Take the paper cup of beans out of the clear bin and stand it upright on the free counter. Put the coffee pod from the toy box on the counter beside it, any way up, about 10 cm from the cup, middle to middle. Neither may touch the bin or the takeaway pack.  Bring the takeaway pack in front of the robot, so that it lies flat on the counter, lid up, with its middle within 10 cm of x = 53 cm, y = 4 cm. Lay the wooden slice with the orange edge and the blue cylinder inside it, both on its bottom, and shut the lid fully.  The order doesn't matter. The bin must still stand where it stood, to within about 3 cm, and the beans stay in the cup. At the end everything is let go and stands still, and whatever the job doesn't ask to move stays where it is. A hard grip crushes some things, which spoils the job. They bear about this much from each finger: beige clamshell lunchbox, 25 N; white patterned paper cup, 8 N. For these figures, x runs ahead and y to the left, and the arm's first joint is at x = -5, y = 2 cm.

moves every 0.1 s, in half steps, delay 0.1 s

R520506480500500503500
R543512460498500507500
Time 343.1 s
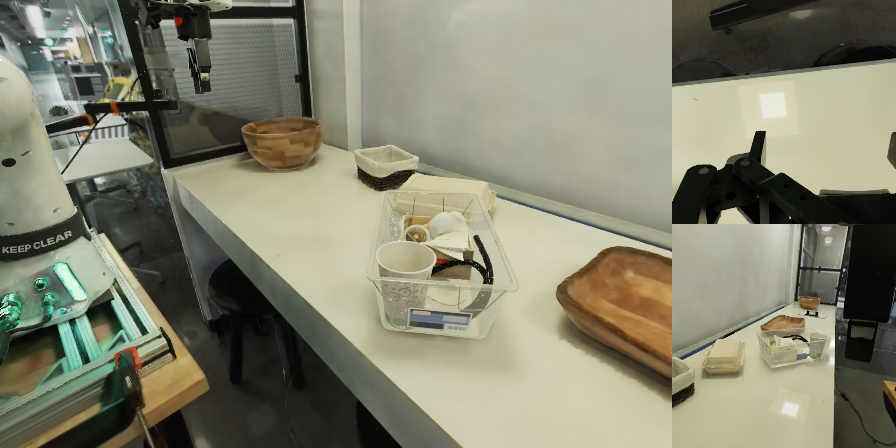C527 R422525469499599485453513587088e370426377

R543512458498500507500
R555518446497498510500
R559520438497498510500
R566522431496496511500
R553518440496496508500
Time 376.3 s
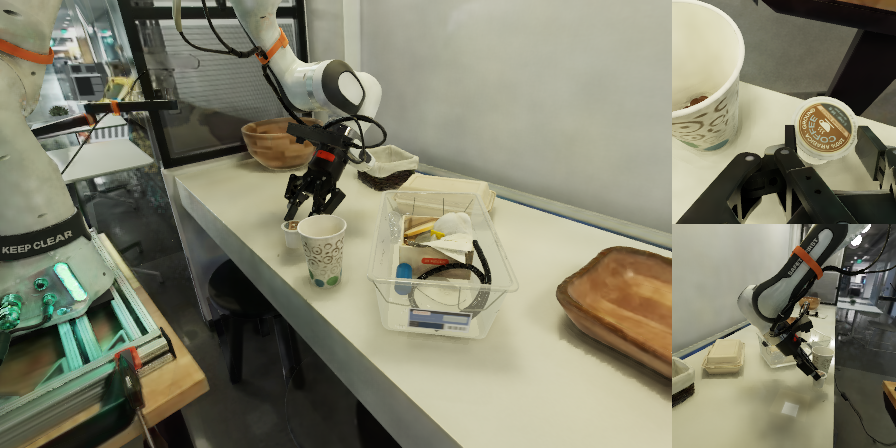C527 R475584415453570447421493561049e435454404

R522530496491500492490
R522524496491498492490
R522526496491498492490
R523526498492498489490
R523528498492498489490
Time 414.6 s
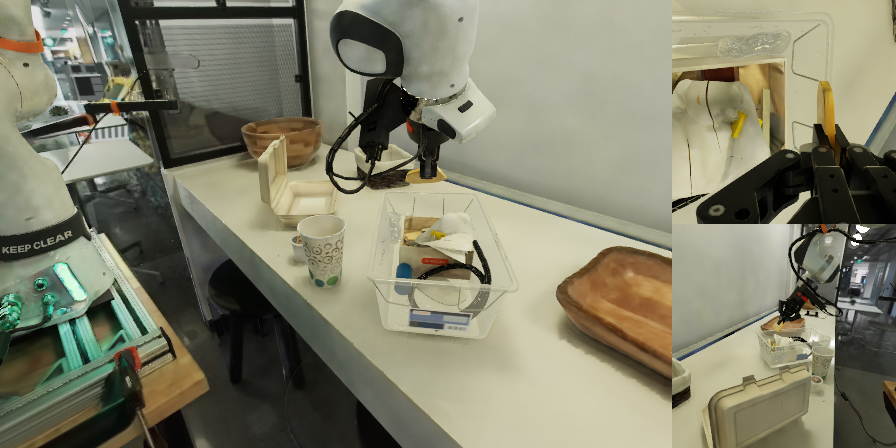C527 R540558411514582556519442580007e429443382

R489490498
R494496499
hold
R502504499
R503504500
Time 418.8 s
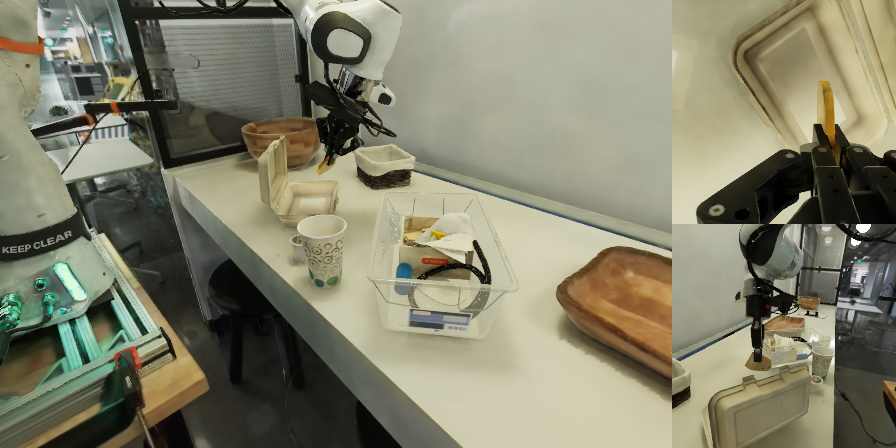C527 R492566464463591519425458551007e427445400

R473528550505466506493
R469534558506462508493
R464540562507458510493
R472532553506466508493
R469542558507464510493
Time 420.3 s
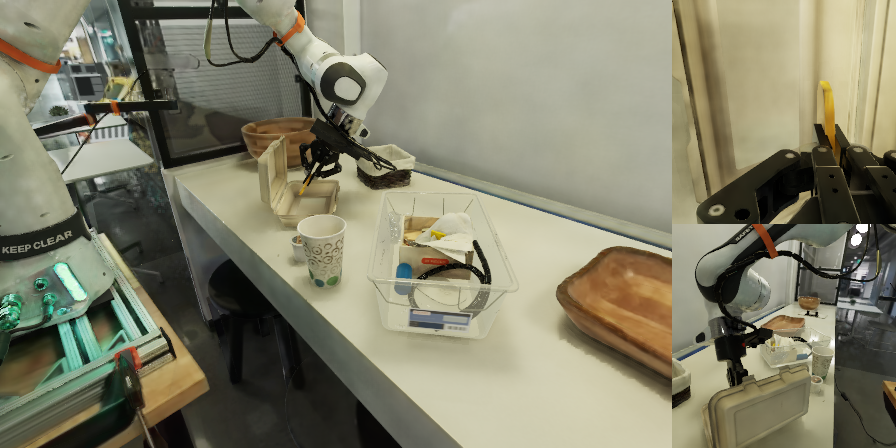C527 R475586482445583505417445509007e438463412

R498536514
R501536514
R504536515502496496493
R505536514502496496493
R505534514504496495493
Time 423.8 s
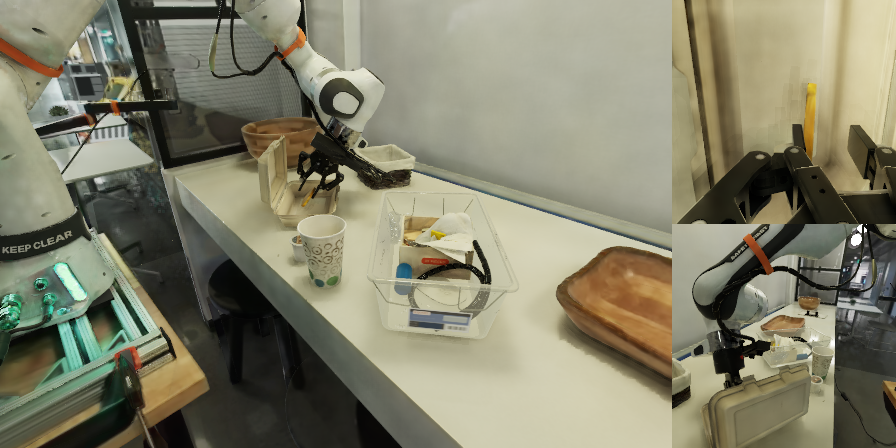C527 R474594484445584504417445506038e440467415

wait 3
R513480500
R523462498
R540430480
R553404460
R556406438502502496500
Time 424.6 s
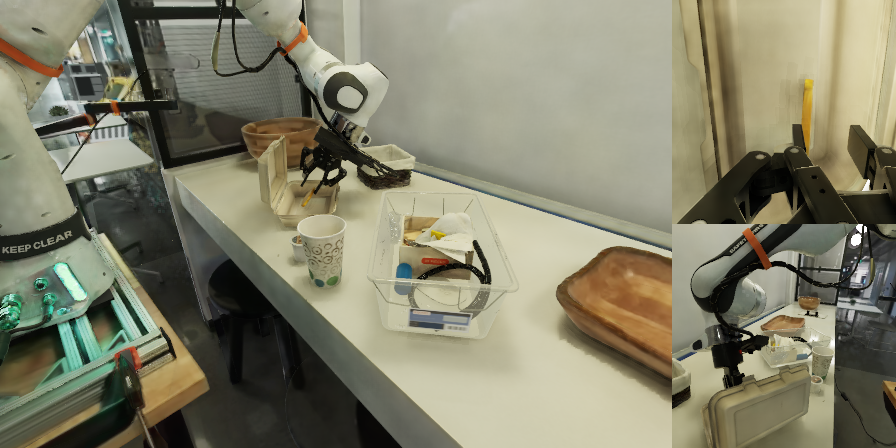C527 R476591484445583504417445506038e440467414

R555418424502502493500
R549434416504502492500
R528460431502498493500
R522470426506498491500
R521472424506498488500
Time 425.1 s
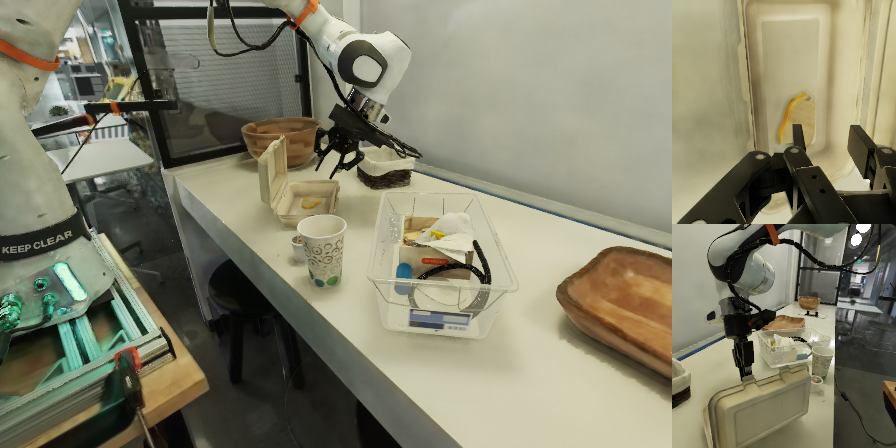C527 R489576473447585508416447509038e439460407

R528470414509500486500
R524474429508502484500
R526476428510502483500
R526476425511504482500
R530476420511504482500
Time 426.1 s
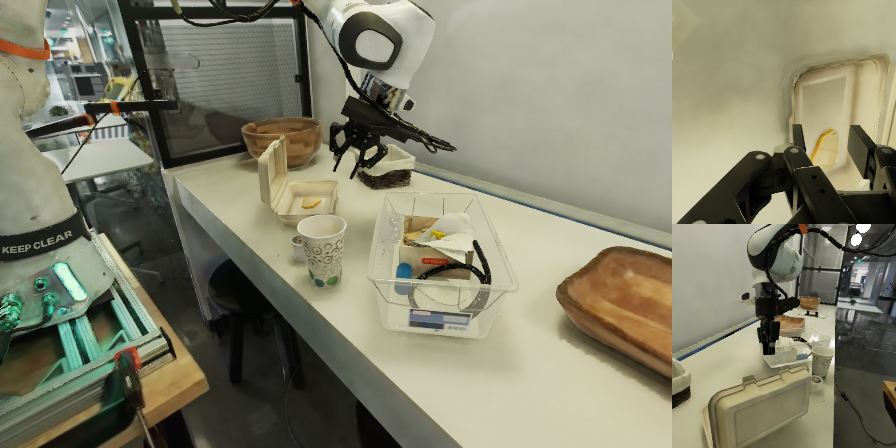C527 R502568447458589517411456511038e434449394

R525484434512504483500
R527484432512504483500
R532484423513504480500
R523486438510504483500
R525486434510504483500
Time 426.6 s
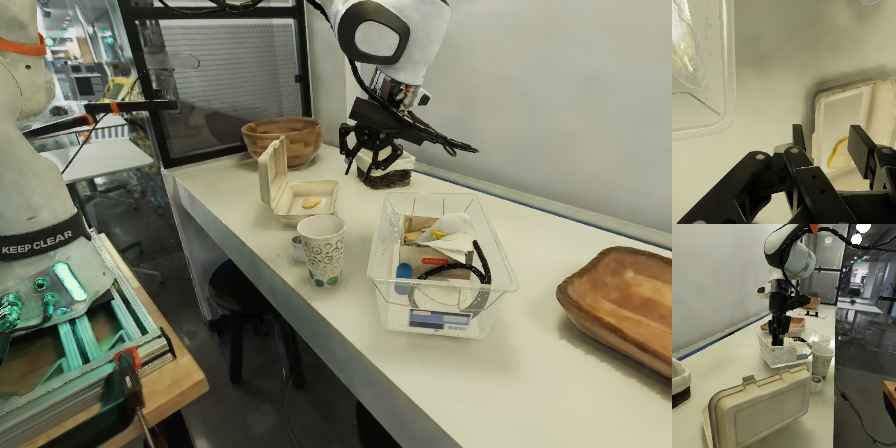C527 R508565434465591524408462512038e431445388

R527486432510502483500
R534486425511502482500
R526490438509502486500
R528490434508502487500
R530492433506500488500
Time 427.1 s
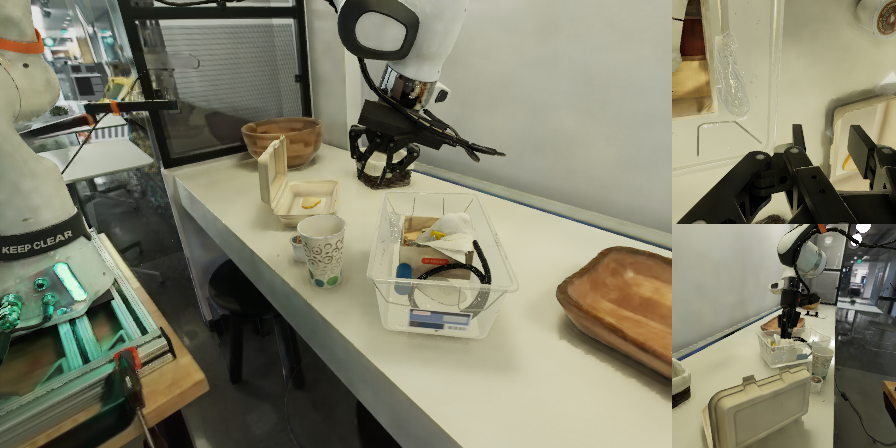C527 R515563421472591529407467514038e430443383

R535490424506500488500
R531490442504500489500
R536490438504498492500
R539492436504498495500
R544494425504496495500
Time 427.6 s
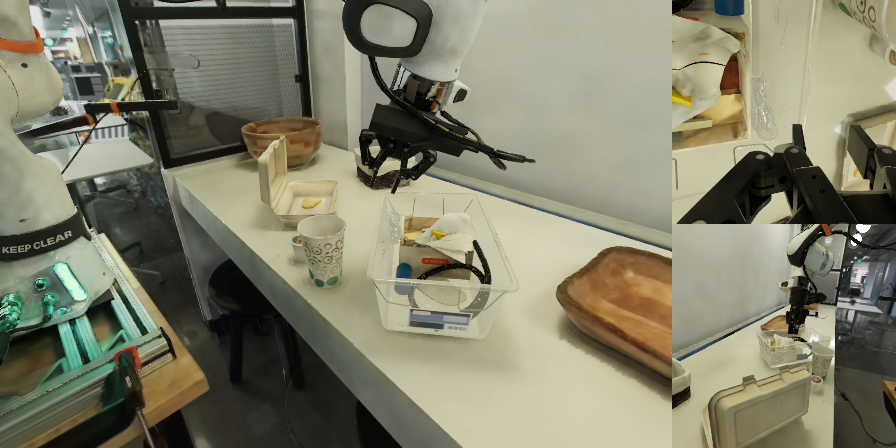C527 R520562408476592531406470515038e430443379

R536498438503496498500
R540506433
R543510430
R548512421502494499500
R541514434500494500500
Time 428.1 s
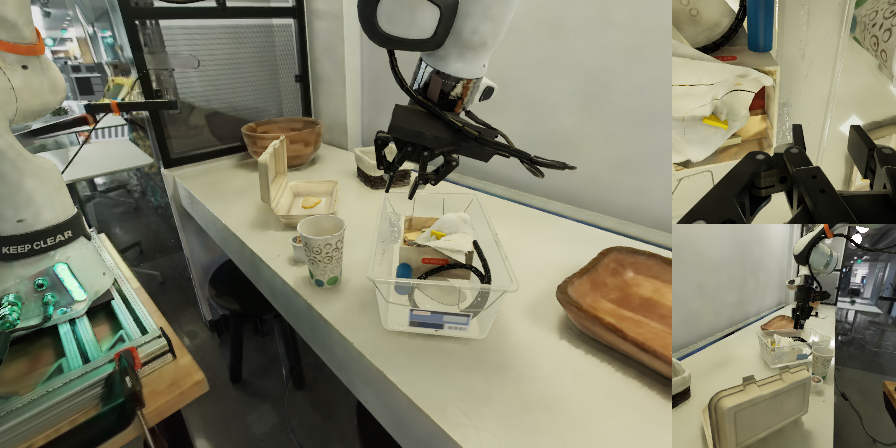C527 R525560395477592533406471516038e433446376

R540522430499494498500
R540530427499492498500
R544536419499492498500
R536532435500492500500
R517548462500494500500
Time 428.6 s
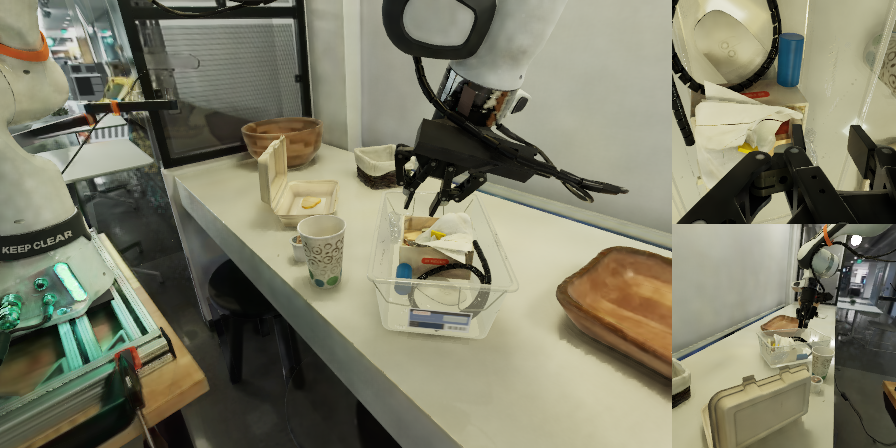C527 R531563382477592533406471516038e438450372

R502560489499494498500
R492566506499494498500
R493564510498494497500
R493556510498494494500
R494546512498494494500
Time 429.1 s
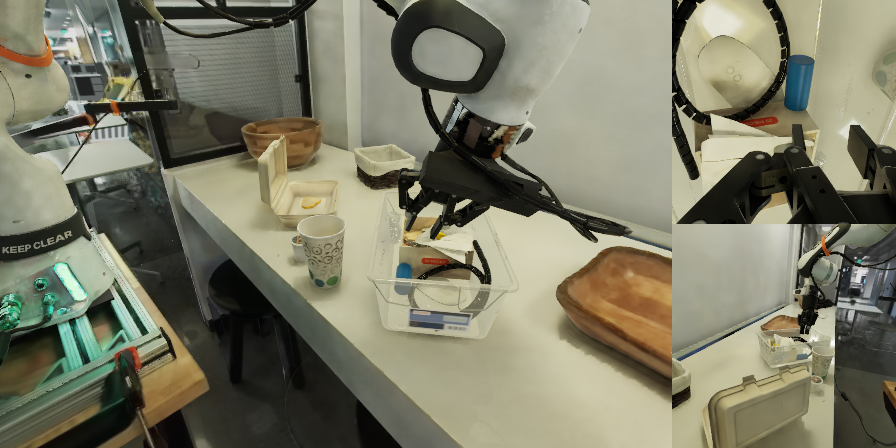C527 R531571380475591533406469515038e441455370

R494538509498494494500
R496532511498494494500
R497530510498496494500
R497530510500496493500
R496530508500496493500
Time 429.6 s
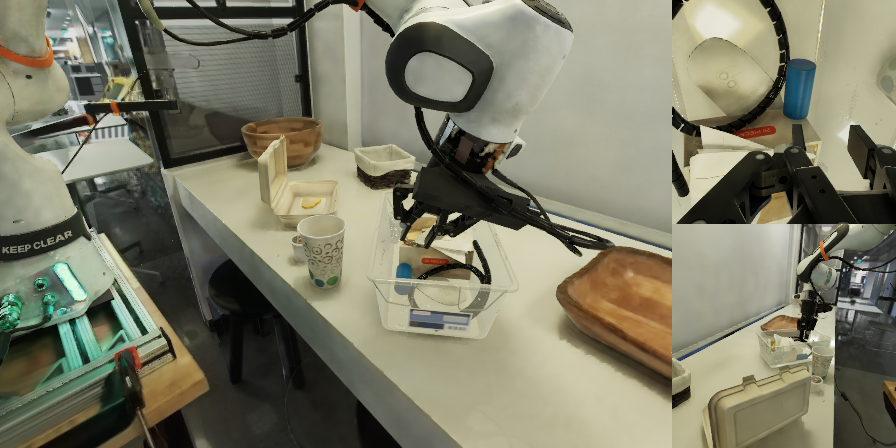C527 R529576381474591533406468515038e442456371

R496530508500496493500
R499524508500496493500
R500520507500496493500
R502516506500496493500
R504514505500496493500
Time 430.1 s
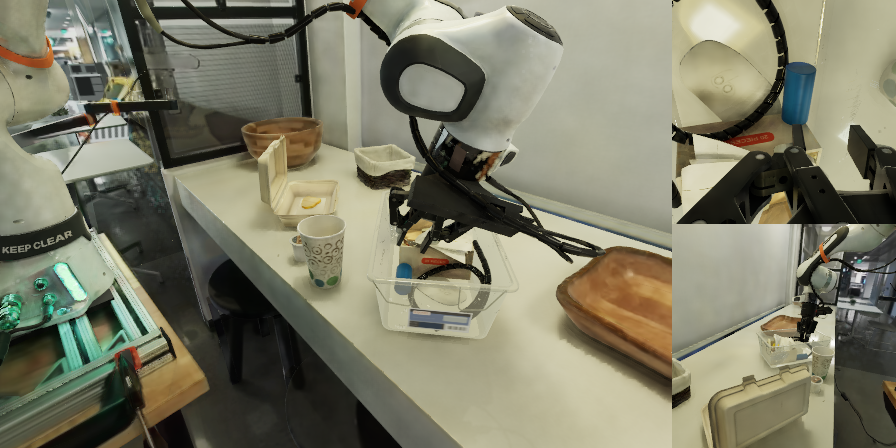C527 R528579382474591533406468515038e442456371

R504512505500496493500
R505512504500496493500
R504510505499496496500
R500506503
hold
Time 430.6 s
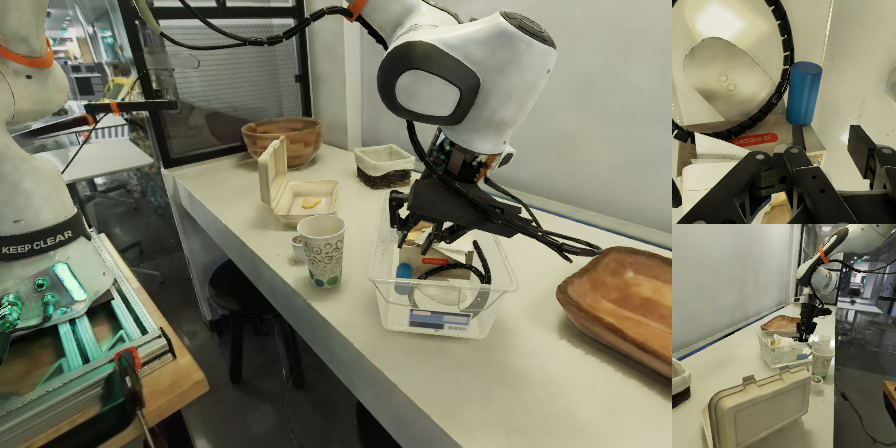C527 R528580383476592532405471513038e442456371

hold
hold
hold
hold
hold
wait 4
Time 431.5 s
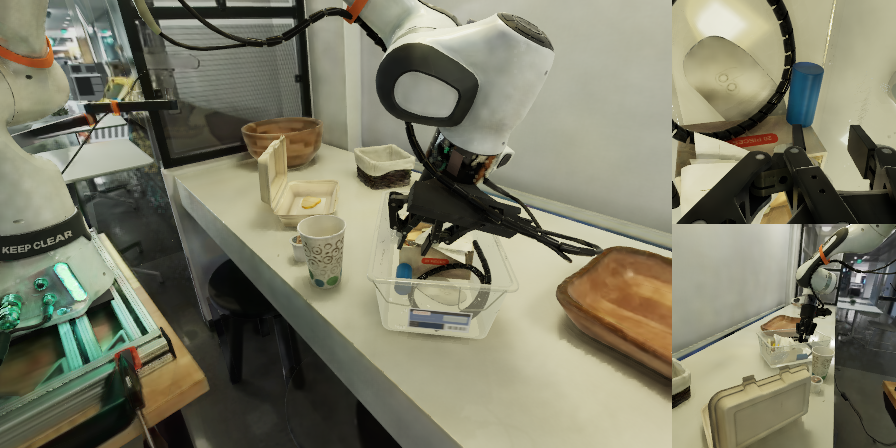C527 R528581383476592532405471513038e442456371

R499516508
R496534515
R497552522500500497500
R498564527
R496562525
R498556521
R500546517
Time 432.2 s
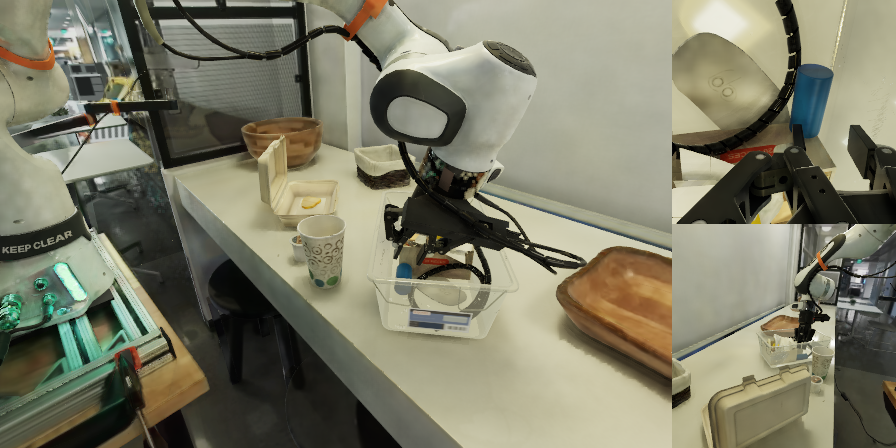C527 R527588386477592531405472512038e444458372

R502538513
R504528509
R504524509
R504524509
R504526509
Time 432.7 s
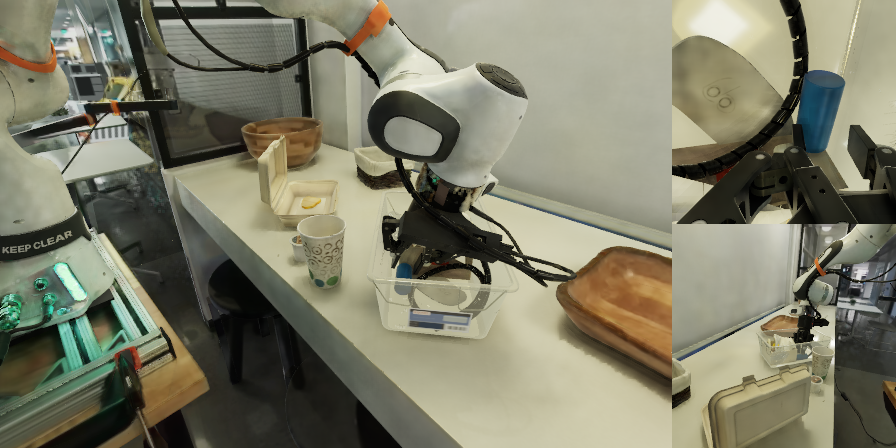C527 R527593387477592531405472513038e446460372

R503528510
R503526510
R504520509
R504514509
R506510508
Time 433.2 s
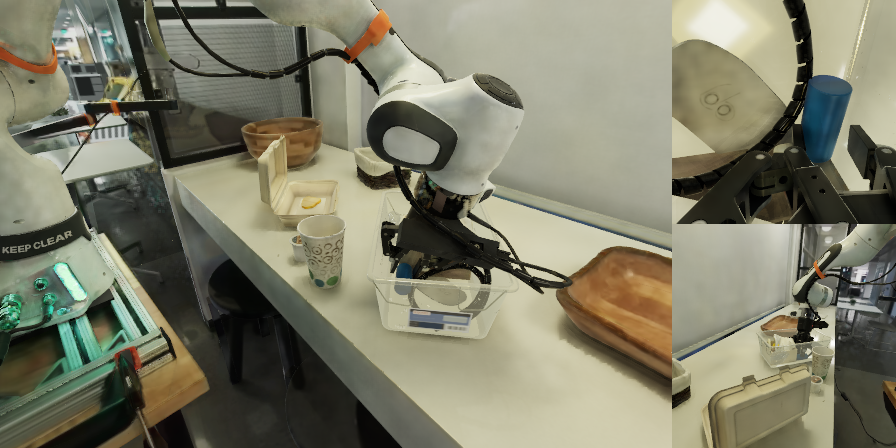C527 R526596387477592531405472513038e447462372

R506508508
R506508508
R506508508
R505506506
R505504504
R506500501
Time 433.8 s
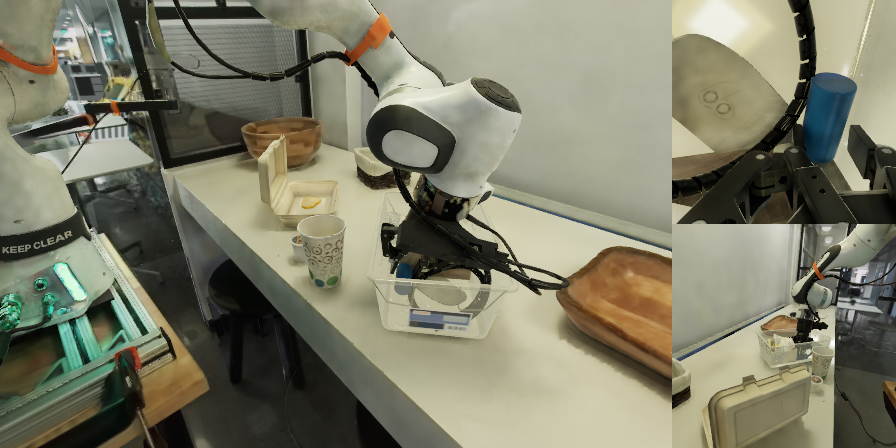C527 R526597388477592532405472512038e447462372

R506498498
R503498498
hold
hold
hold
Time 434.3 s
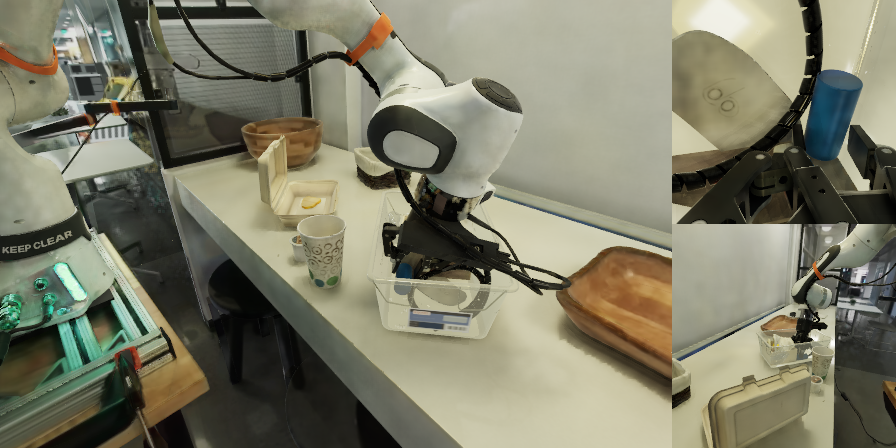C527 R527597388478592532405473513038e447462372

hold
R499500498501500502480
R497500500501500502480
R498490491501500502483
R498482481500500503489
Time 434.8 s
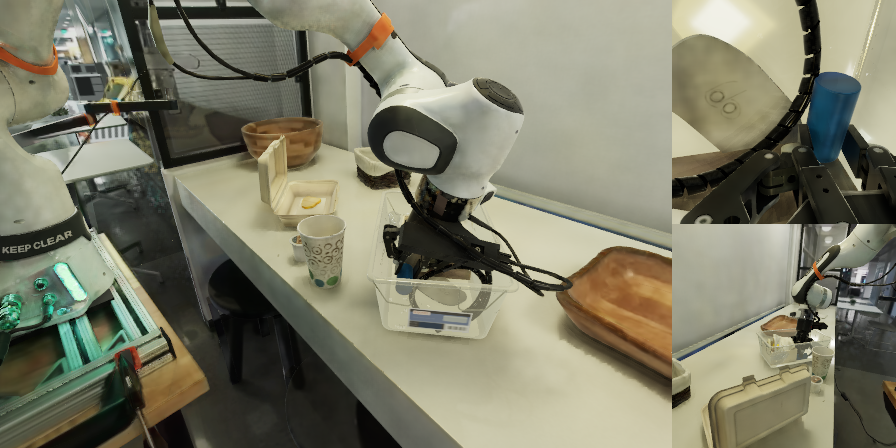C527 R527597388478592532405473513029e447462372

R504454472500500503489
R509428466501500502489
R516390461
R516360458
R510340463
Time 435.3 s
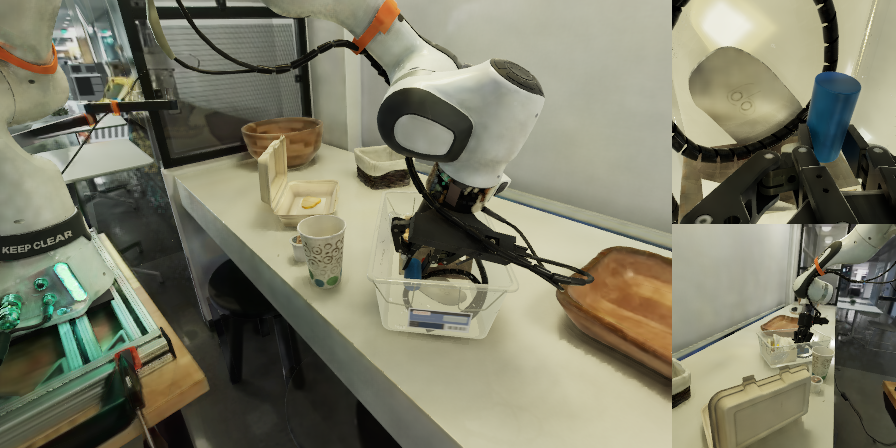C527 R531589383478592532405473513029e446461371

R502334469
R492360479
R484388485
R479432488494500505490
R477464490494502505490
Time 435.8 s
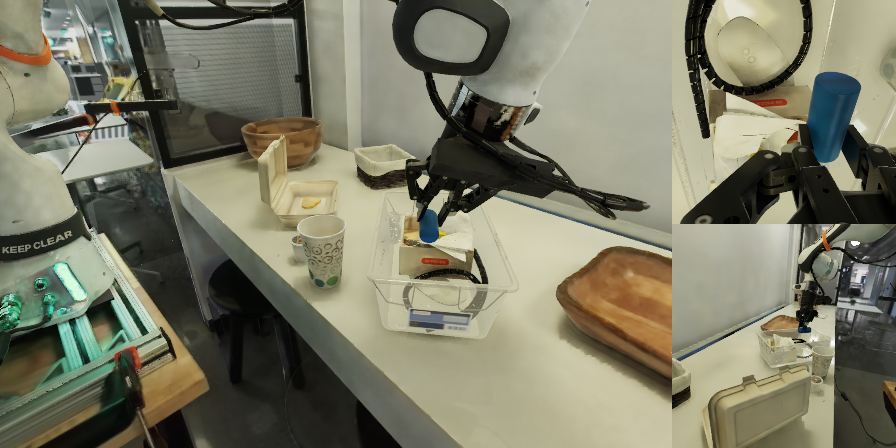C527 R534564380479592534404474511029e440453370

R479484488495504506490
R480492490495504506490
R480492490495504506490
R482492489494504505490
R483492490495504504490
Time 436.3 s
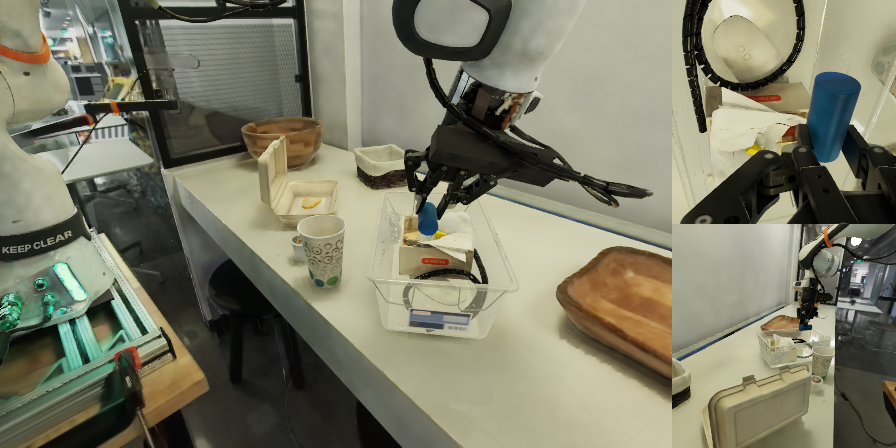C527 R534562380478592533404473511029e439452370

R486490495
R489490498
R491494502
R495496504
hold
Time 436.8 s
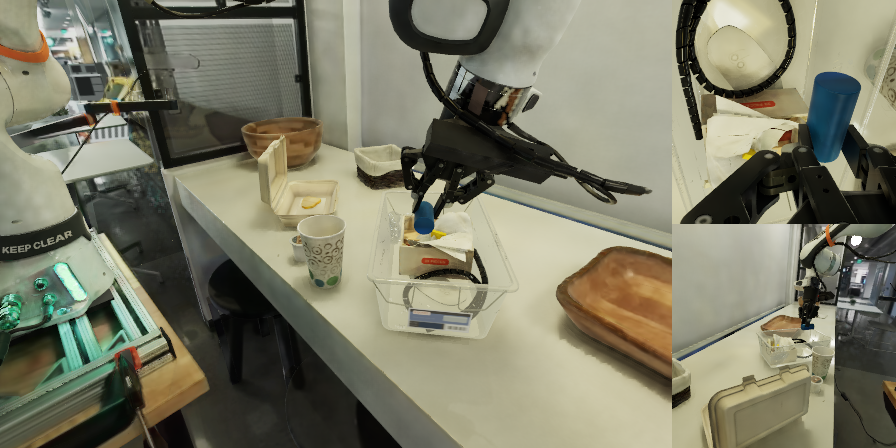C527 R532561379477592532405472513029e438451370

hold
R503504500
R504504499
R504504499
R506502498
R506502498
R506502498
R506502498
R497490512
R488478524
R474474549
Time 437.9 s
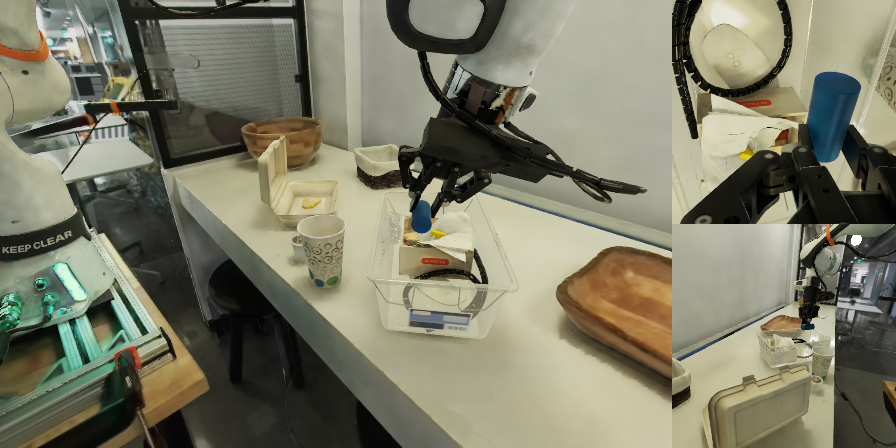C527 R531561379477592532405472513029e437450370

R457472570
R449476578498500501490
R441486584498498501490
R439494586497498500490
R438500587497498500490
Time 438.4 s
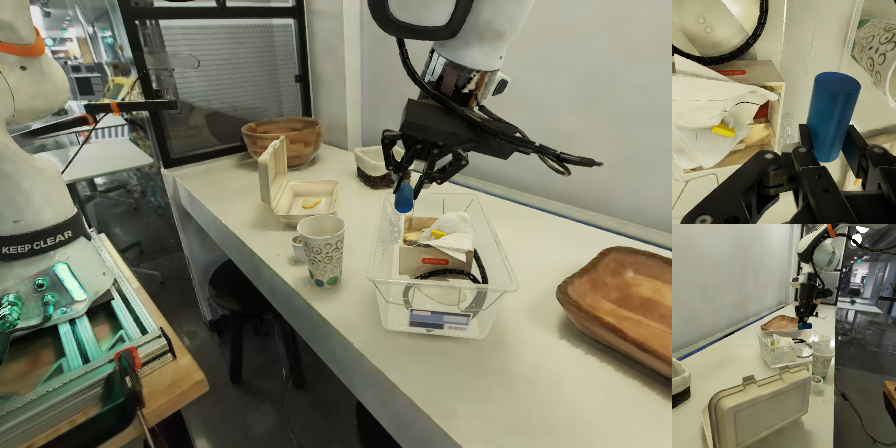C527 R525557391476592532405471511029e432445373

R438504587
R438506587497498500490
R439508586
R441510584
R441510584499500498490
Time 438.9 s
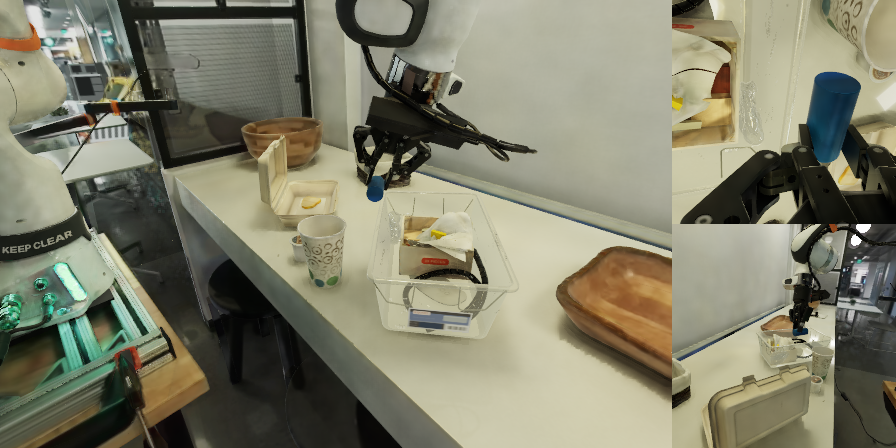C527 R515559407474592529405470509029e427441378

R441510584
R442512586500500497490
R443512588
R445514586502500496490
R445514586
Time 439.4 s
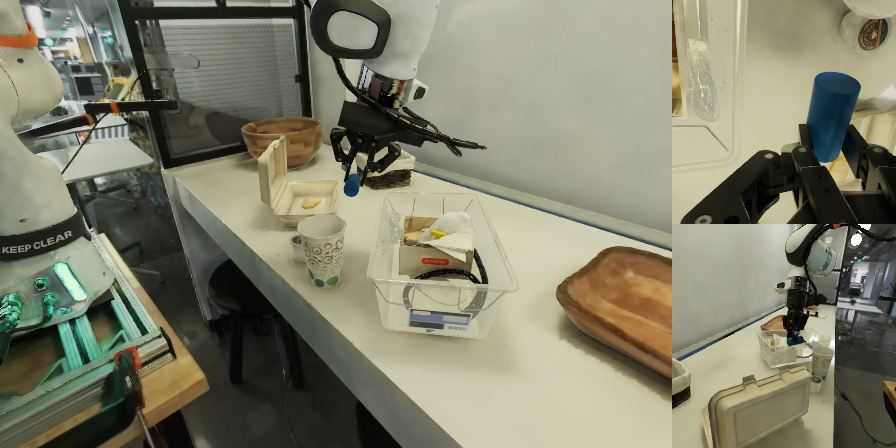C527 R505563422474593527405471507029e423438382

R446516585504500495490
R446516585504502495490
R445518584502502493490
R447518582502502493490
R447518582502502493490
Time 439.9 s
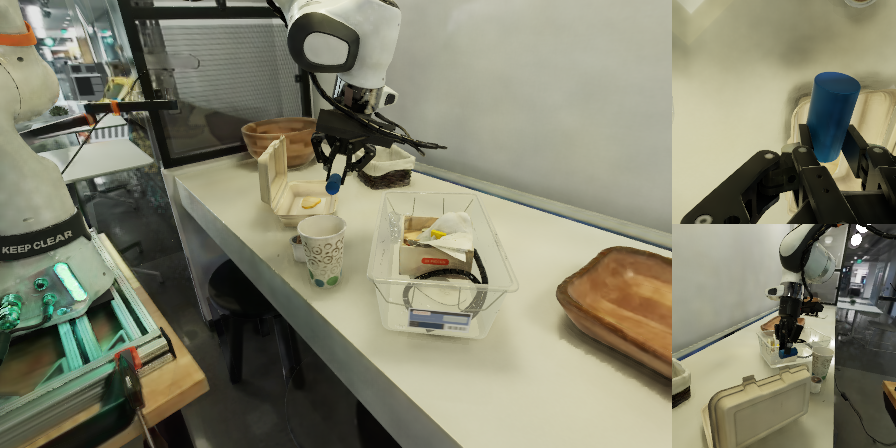C527 R495568438475593527404473505029e420437387

R447520582502502493490
R450522583502502493490
R450524583502502493490
R451528582504502492490
R453534580504502492490
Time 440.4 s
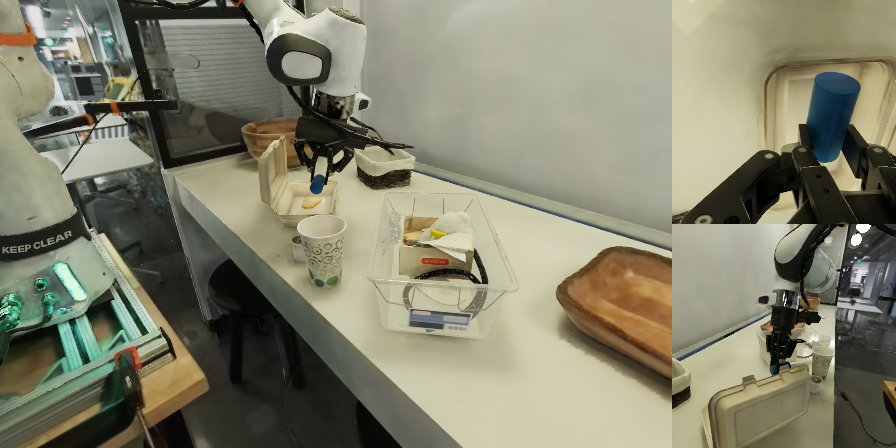C527 R486573451478594526403477503029e419437390

R456540581504502492490
R465560566502502493490
R475572554504502495490
R484576539503504498490
R494564529
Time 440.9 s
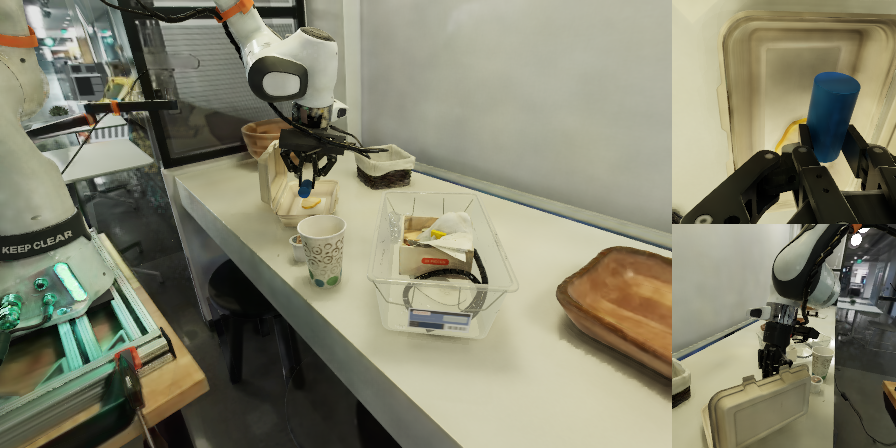C527 R477581464484595527402483501029e420439395

R501556522
R504546519
R507540520
R509534518
R510530520
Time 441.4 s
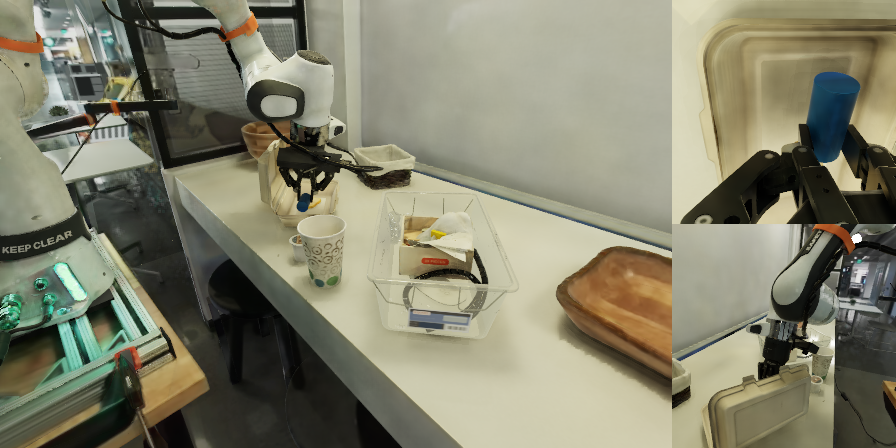C527 R476590464484595527402483503029e425443398

R510528520
R510526520
R510528520
R510526520
R510520520
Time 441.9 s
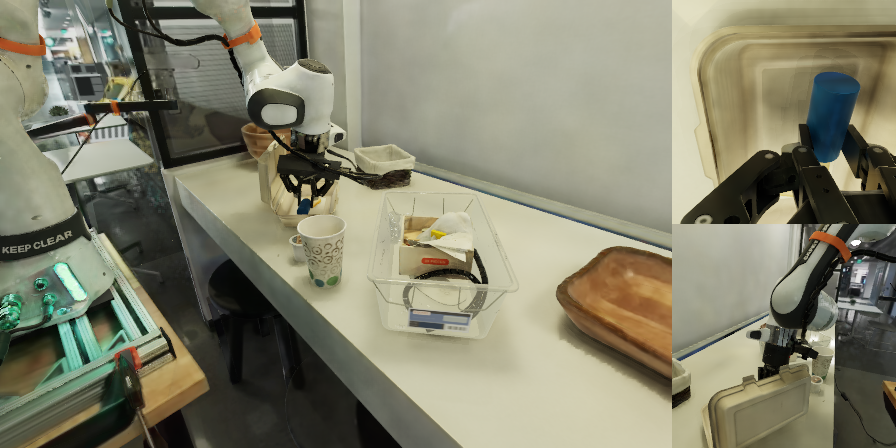C527 R476594465484595527402483504029e427445398

R510516517
R510510517
R510508517
R510508517
R509508516
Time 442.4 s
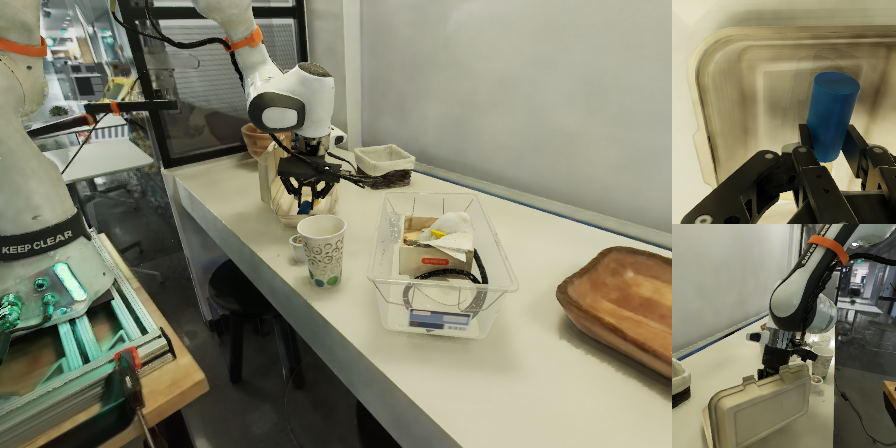C527 R476595465484595527402483504029e429446399

R508508514
R506508508
R505506504
R503502498
R502500496
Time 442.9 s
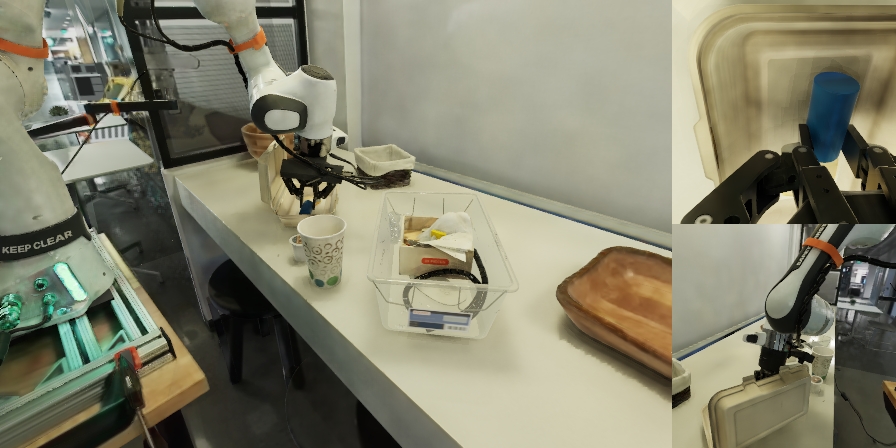C527 R477596467484594529402482503029e430447400

R500498497
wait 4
R500496497
R500498497
R499496498
R499496498
R499496498500500500520
R499496498500500500520
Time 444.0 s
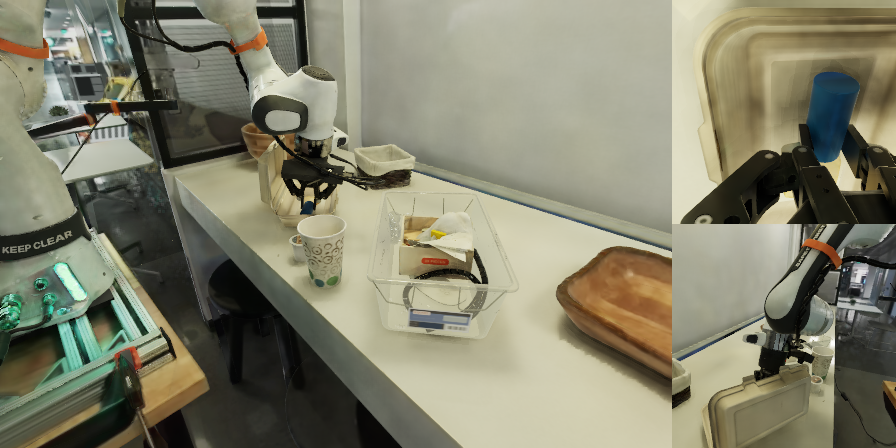C527 R477597467484595528402482503029e430447400

R499496498500500500520
R499496498500500500511
hold
hold
hold
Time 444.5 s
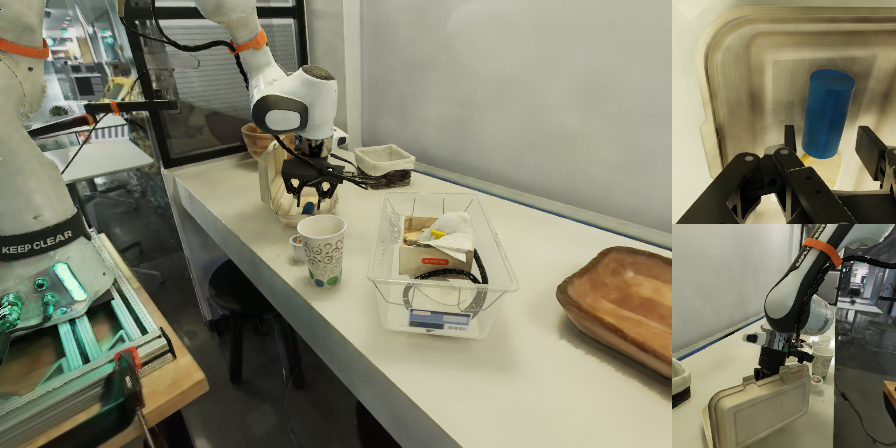C527 R477596467484595528402483503049e430447400

R496500498
R496500498
R496500498
R496500498
R496500498
R500480493
R505458486
R511420492495500496531
R516390495489500496531
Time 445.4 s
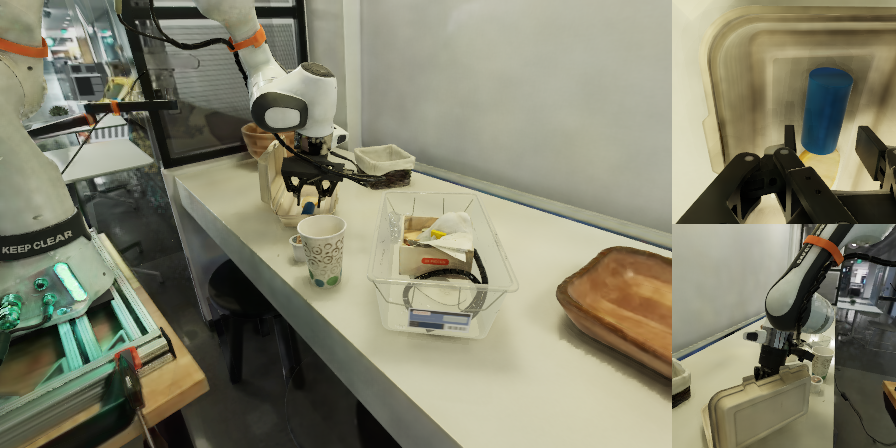C527 R478594467485595528401483503050e428446400

R519362508481502492529
R520348520473504488520
R522342533468504484511
R526344538466506485500
R516350535466506485500
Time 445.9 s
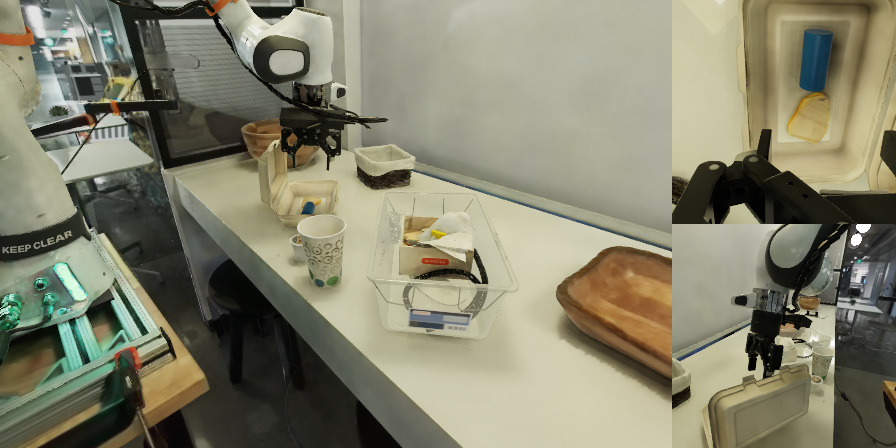C527 R481569470491598518401490504081e414436398

R510356533466508485500
R482398519473506488500
R463440508481506492500
R455474496488506494500
R457494490490506497500
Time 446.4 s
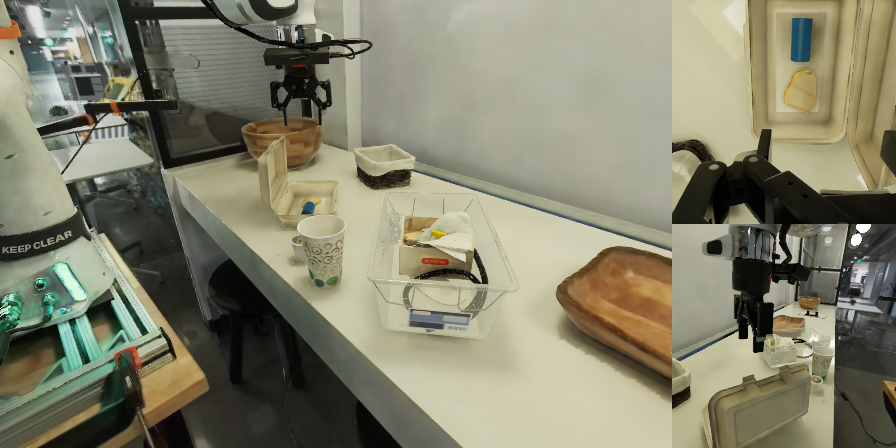C527 R477546477498600504400498506081e402431396

R464500485492504496500
R469500486492504496500
R473500488495504496500
R480500490495502496500
R481500492495502496500
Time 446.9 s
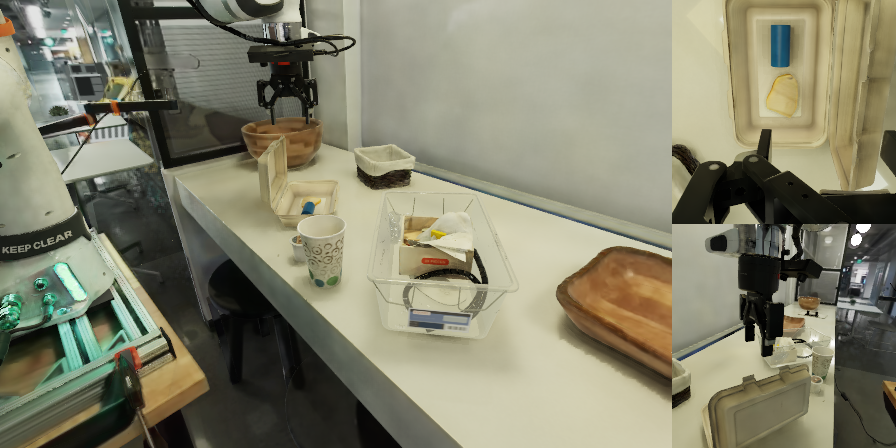C527 R470546476498600502400498507081e398429395

R484500495495504496500
R484502495495504496500
R485502496
R489502496
R498500497
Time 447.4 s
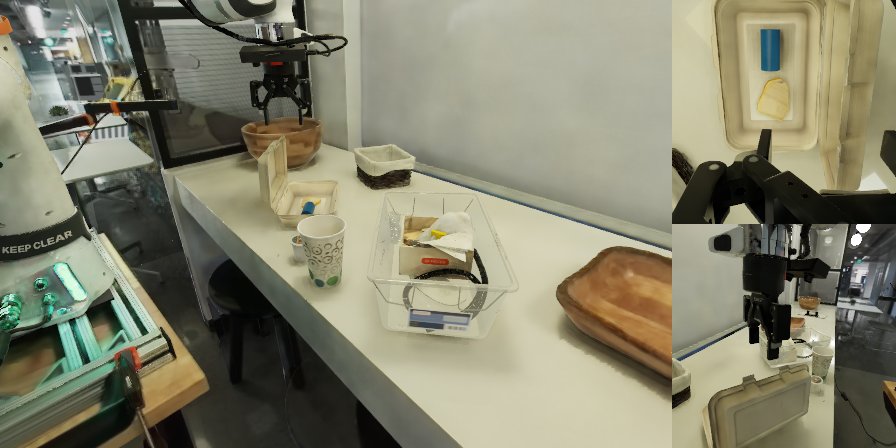C527 R466546475498600501400498507081e396429394

hold
R504500499
R504502499
R504502499
R504502499
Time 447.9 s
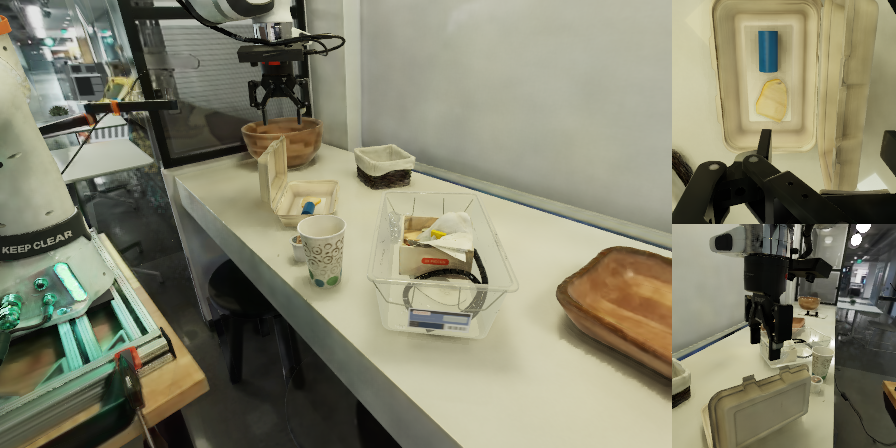C527 R466546475499600501400499507081e395428393

hold
hold
hold
hold
hold
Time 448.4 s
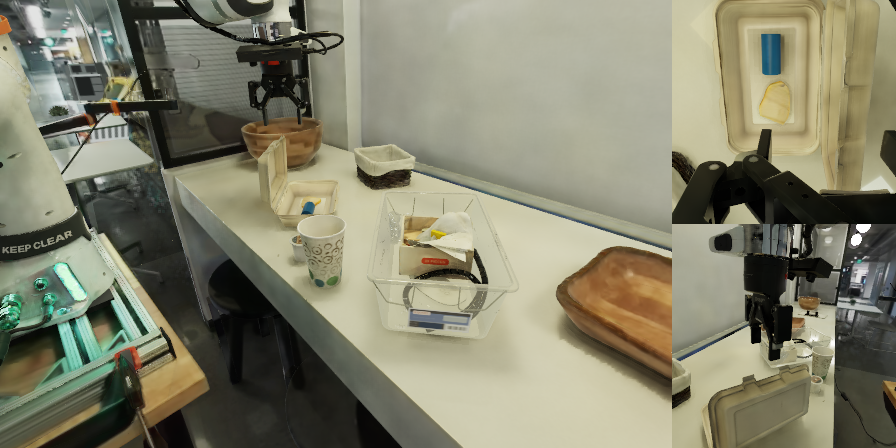C527 R466546475500600499400500508081e395428394

R480504503
R458508504
R451536504
R451560504
R462572503
R496582501
R526586501
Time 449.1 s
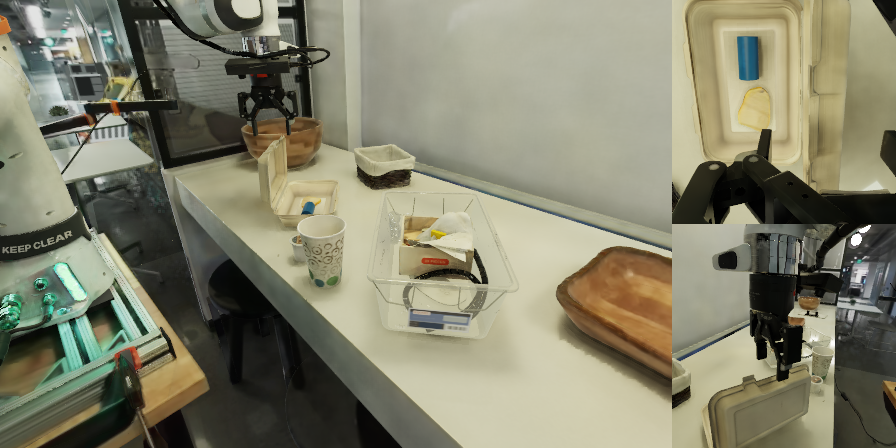C527 R458553475499600498400499508081e395429395

R538576504
R567554502
R588532501
R591514504
R600514507
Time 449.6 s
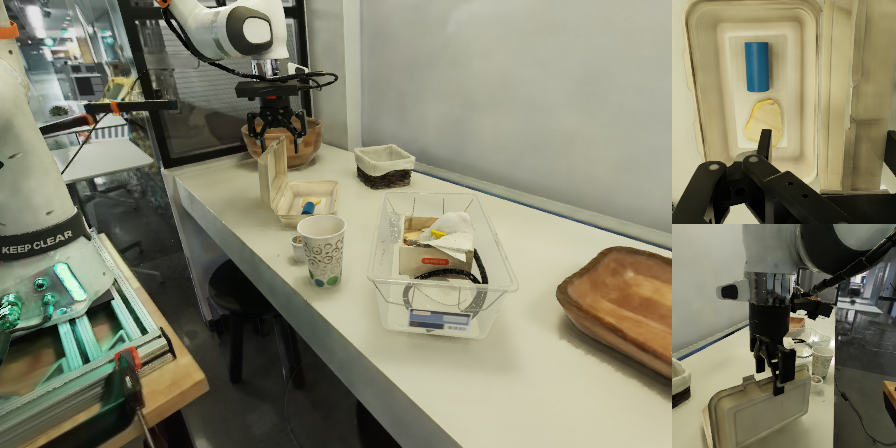C527 R464563473500600498400500509081e402431398

R602522506506496501500
R589526506504494502500
R592540503504494502500
R594552505501494502500
R584550505
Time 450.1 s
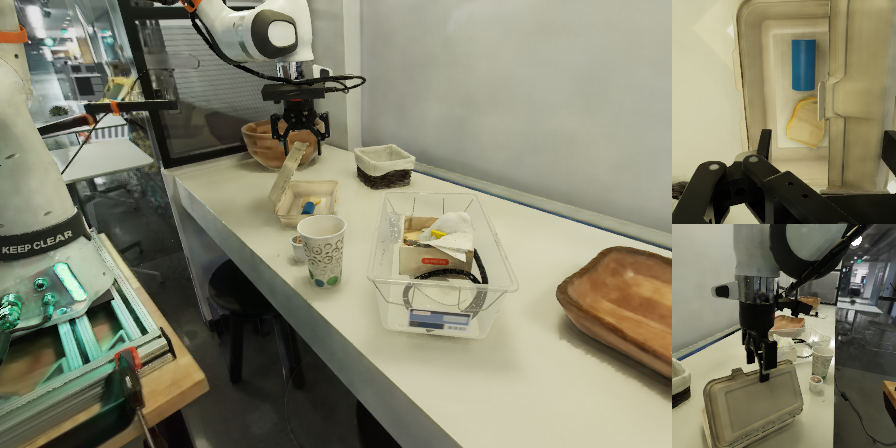C527 R478566472500600499401500510081e410435401

R580562507
R573566508503494500500
R569566508504494499500
R556554508504494499500
R548548507504496499500
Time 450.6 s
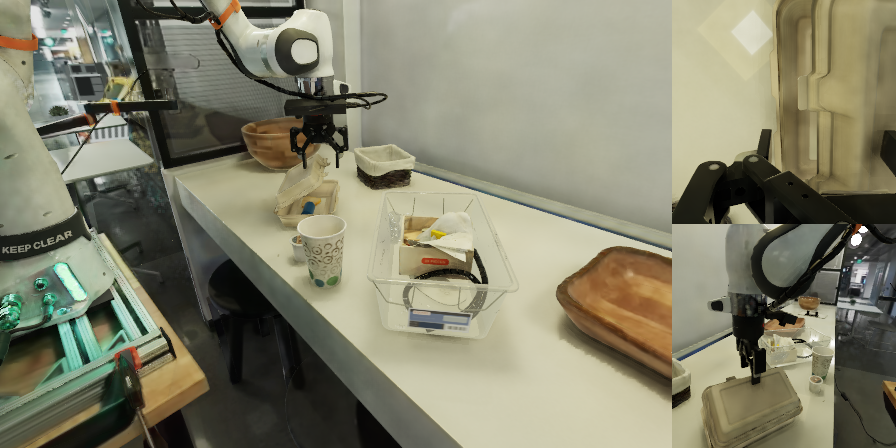C527 R488575472500600498401500510081e419441404

R542542506
R536540505503494500500
R535536504503494500500
R532534503503494500500
R530528503503494498500
